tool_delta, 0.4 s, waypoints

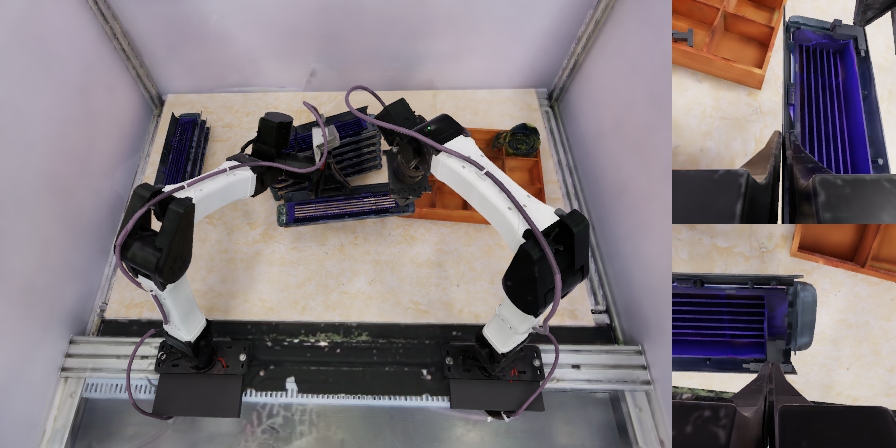R 92 767 475, -7 93 35, 100 5 8, 0. L -19 797 523, 95 30 -1, 8 -26 -96, 4. Camera 956, -5 88 48, 100 6 0

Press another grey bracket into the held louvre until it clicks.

R488501525495490499500 L500499500501500500496
